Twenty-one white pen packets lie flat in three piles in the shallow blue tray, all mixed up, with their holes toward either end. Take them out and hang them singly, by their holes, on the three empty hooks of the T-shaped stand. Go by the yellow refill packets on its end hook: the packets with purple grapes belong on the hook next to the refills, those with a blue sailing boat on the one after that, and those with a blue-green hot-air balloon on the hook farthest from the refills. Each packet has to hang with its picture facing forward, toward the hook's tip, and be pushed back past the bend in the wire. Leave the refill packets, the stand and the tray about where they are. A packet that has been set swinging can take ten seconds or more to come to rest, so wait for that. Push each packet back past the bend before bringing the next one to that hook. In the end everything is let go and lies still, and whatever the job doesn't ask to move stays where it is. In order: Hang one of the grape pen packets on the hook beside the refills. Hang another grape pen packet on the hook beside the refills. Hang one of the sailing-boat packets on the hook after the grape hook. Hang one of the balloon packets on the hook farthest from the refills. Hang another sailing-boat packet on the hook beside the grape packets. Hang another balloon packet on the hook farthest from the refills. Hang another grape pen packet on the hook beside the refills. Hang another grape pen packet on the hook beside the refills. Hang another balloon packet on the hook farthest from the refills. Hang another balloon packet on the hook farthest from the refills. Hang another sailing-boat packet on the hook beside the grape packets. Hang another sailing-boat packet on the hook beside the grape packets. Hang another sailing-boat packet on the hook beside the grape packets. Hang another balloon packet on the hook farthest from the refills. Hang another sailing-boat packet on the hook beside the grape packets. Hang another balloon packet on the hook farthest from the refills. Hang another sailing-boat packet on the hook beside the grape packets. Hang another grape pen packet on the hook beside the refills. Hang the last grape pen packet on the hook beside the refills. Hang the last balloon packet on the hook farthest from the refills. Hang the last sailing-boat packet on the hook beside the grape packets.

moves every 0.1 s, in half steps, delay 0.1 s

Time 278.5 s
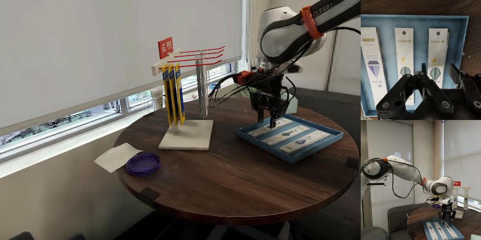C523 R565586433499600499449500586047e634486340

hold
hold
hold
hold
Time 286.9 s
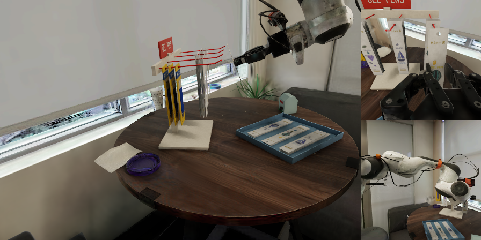C523 R544538466407534517518500598032e643485346

R502498496
R502498496
R502498496
R502498496
R502498496
R502498496
R502498496
R495498497
R489498499
R489498499
R491498502
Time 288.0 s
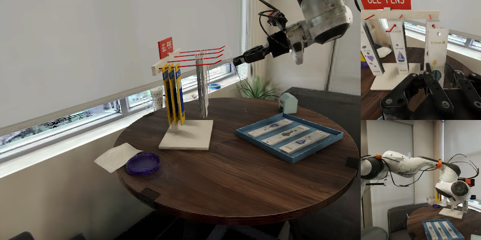C523 R543537466407534517518500598032e643485346

R494500505
R497500505
R497502505
R497502505
R494502505
R494502505
R494502505
R495504504
R495504504
R495504504
R495504504
R495502504
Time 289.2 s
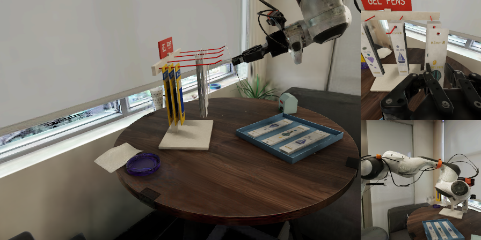C523 R543537466407533517518500598032e643485347

R494502502
R494502502
R493502501
R493502501
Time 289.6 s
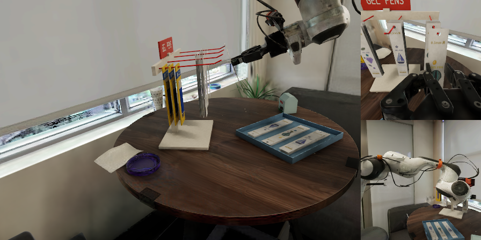C523 R542537466407533517518501598032e642486347

R493502501
R491502502
R491504502
R493502501
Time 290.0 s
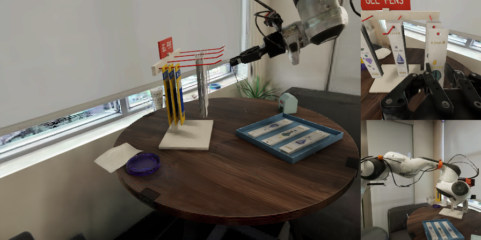C523 R541538466407534517518501598032e641486348

R496502501
hold
hold
hold
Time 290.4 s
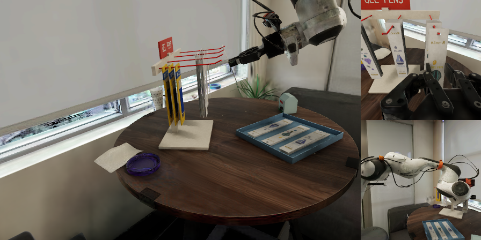C523 R540538467407534517518501598032e641487348

hold
R494502499
R486506501500500503490
R474510503501500514490
R464514506504500525490
R452514510509500531490
R449510510510498533490
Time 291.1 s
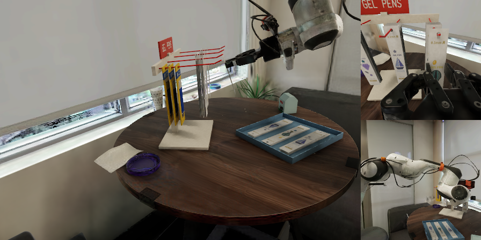C523 R536539467405527519520503598032e639488349

R455504510511496530490
R471498508510494523490
R478498507509494518490
R479498506510494515490
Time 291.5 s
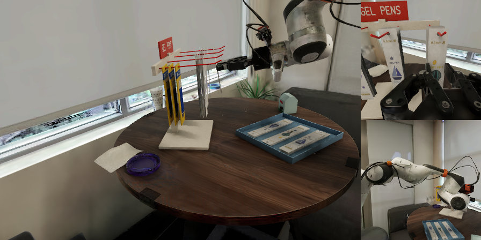C523 R528541469403512520521503598032e636492353

R481498505510494515490
R482496504508494514490
R482496504508494514490
R484496502508496514490
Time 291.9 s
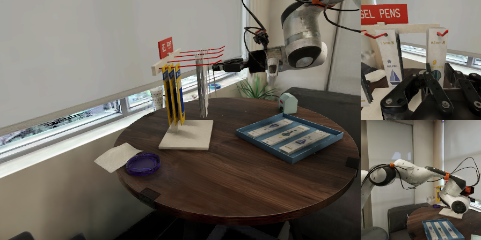C523 R525541469402507520521503598032e634493355

R484496502508496514490
R490496503507496512490
R496496501507494509490
R503496500508494507490
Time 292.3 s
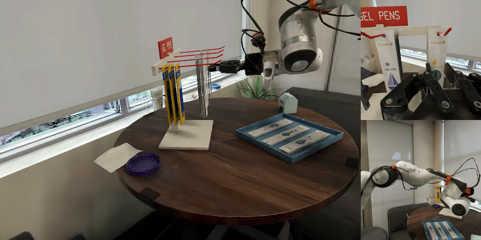C523 R522541470402502521521504598032e633495357

R504496499507496505490
R506496498507496505490
R506496498505496503490
R506496498505496503490
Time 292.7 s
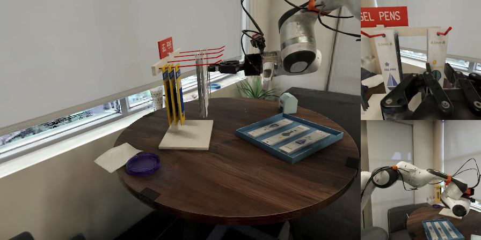C523 R522541470402501520520503598032e633496357

R504496499
hold
hold
hold
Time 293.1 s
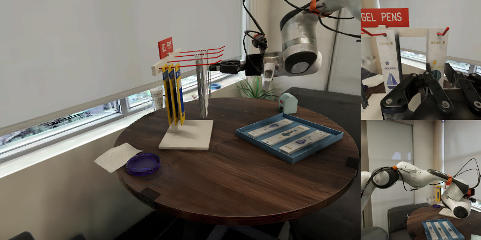C523 R523540470402499519519501598032e634496358

hold
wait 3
R502500499500500500515
R502500499500500500515
R531500494500500500515
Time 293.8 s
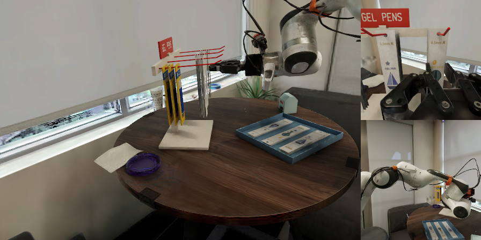C523 R522540470402499518518501598038e634496358

R558500487500500500509
R583506473506492485500
R599512455512482470500
R600516433516476459500
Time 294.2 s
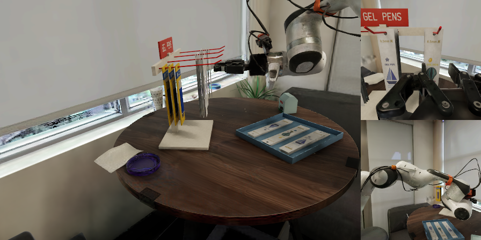C523 R528541470401501517517498599047e636495358

R596516421516472456500
R590522414515472455500
R586528409514472453500
R586532409514474453500
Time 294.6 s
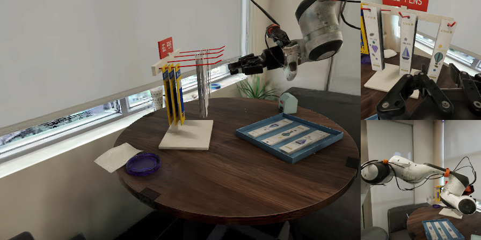C523 R540543463402521504501484599047e642489353

R584534410514474453500
R583534409514474453500
R582534410514474450500
R579534410516474452500
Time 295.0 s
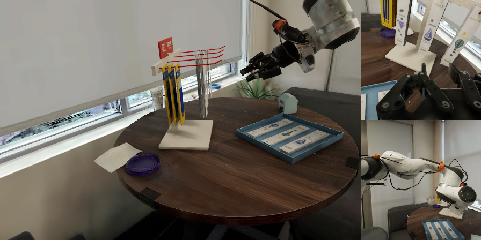C523 R551548453410543494482476595047e646485347

R579532410516476452500
R579534412516476452500
R580534414517476454500
R579536417518476452500
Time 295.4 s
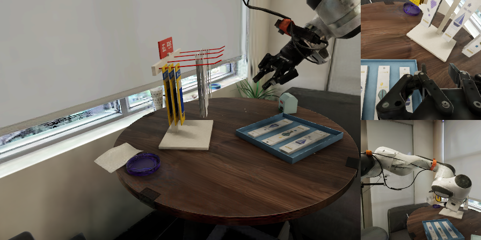C523 R560554442424564486462473588047e650481341

R579536417518476452500
R578538418520478454500
R576538422522478454500
R573540424522478454500
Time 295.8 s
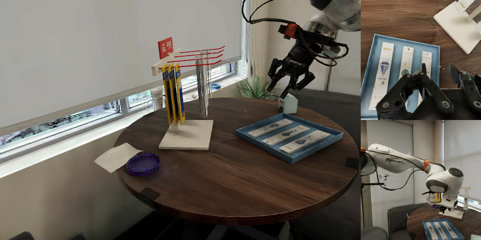C523 R570560431444581483442477578047e653478334

R569542430525478455500
R563546432526480456500
R562548436528478458500
R557554440528478458500
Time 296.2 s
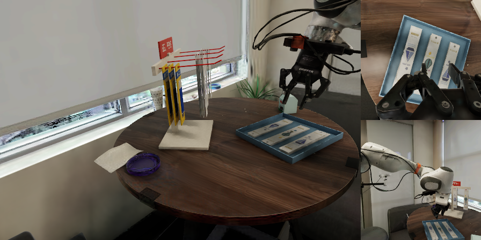C523 R580568420467593484427486566047e657476328

R551552449527480463500
R537540463523486471500
R527538476523486474500
R523532487523486474500
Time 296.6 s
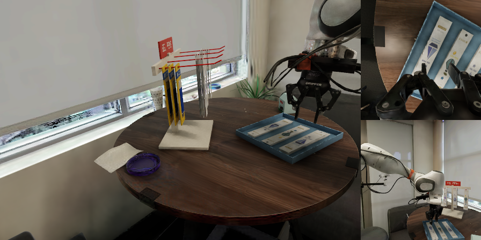C523 R586576413488599490417495556047e659475324

R515526493521488478500
R507514499518446488500
R502504503515408496500
R502498509511414501500
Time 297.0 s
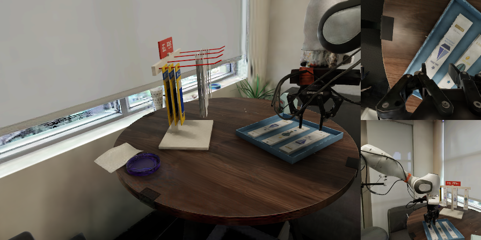C523 R589580410499600495409502540047e658475323

R503496510510396503500
R503496510510382503500
R502496512510402503500
R502496512508392504500
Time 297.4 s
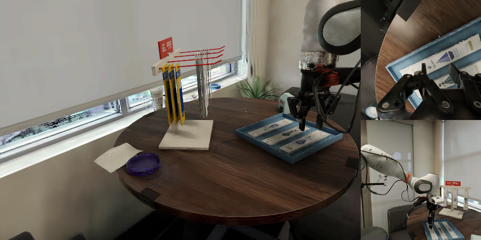C523 R589581410501600496401500489047e658475323

R502496512508380504500
R503496513508402504500
R503496513508390504500
R503496513508380504500
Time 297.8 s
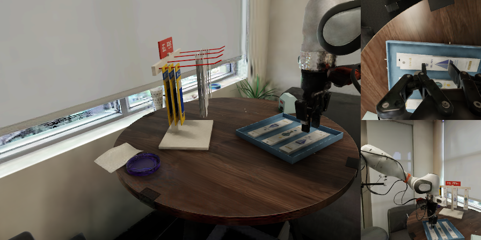C523 R589581410501600496420498440047e658475323

R502496512508400504500
R503496513508390504500
R502496512508380504500
R500496513508402504500
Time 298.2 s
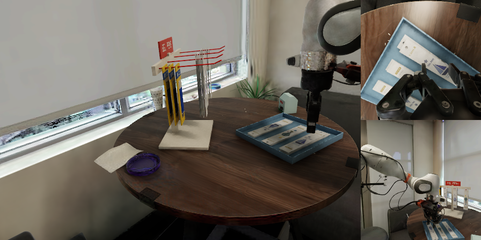C523 R589581410501600496464497407047e658475323

R500496513508390504500
R503496513508380504500
R503496513508402504500
R503504513510432503500
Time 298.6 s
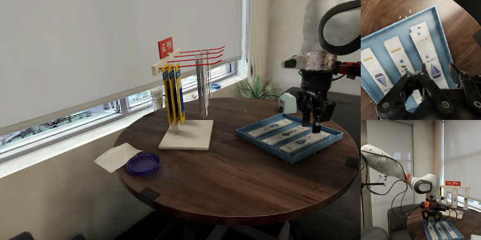C523 R589581410501600496520496402047e659475323

R502510512510458503500
R500516513510470503500
R498518514510476503500
R500520516510480503500
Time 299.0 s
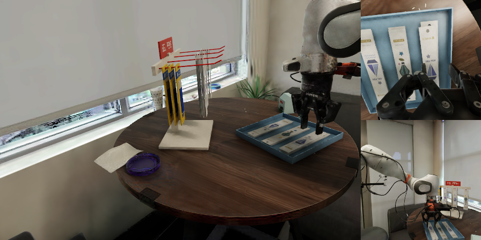C523 R589582409501600496542496409047e658475323

R498520517510482503500
R498518517508484504500
R498510517508488504500
R497504515508492504500
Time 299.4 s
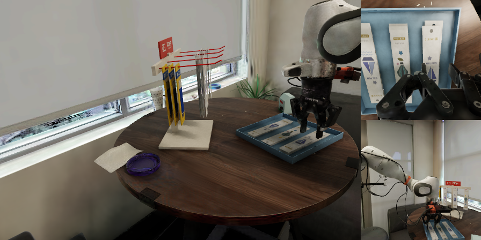C523 R589585409501600497549497413047e658475324

R497498515508494504500
R496498514508496504500
R496496514508498504500
R496496514508498504500
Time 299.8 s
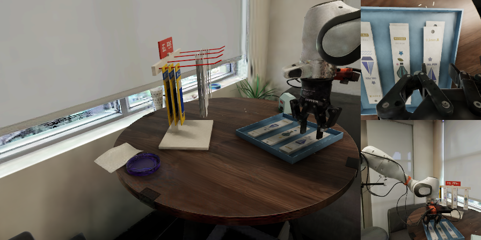C523 R589586410501600497551497414047e657475324

R499498511507498502500
R502498506
hold
hold
